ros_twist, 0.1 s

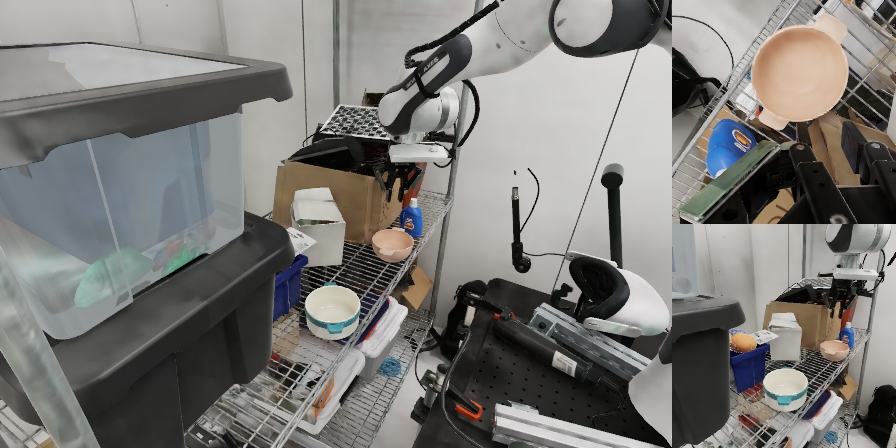R 641 -271 185, 9 0 -100, 72 70 6, 29. Camera 219 621 650, 50 -72 -49, -82 -57 0

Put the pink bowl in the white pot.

twist: {linear: {x: -0.056, y: -0.052, z: -0.081}, angular: {x: 0.10, y: 0.02, z: 0.05}}
gripper: {position: 0.030}
